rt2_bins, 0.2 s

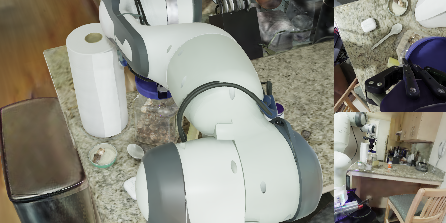R 516 305 197, -3 0 -100, 86 51 -2, 3. Camera -206 -4 907, 66 27 -70, 38 -93 0

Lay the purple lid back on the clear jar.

0 128 128 128 128 128 128 255
